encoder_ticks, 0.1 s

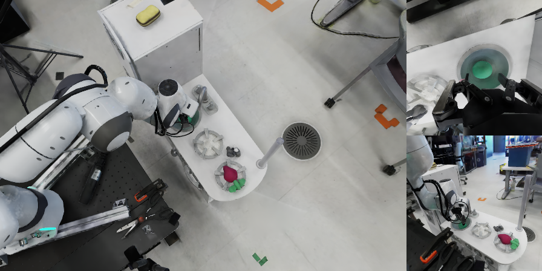R joints 9 80 2 -85 -20 172 44, 605 148 15, 12 2 -99, 24 97 5, 82. Camera 386 -348 1366, 17 26 -95, 84 -55 0
2153,2955,2067,1079,1822,4008,2544,82

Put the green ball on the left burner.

2153,3062,2071,1205,1822,3999,2530,82
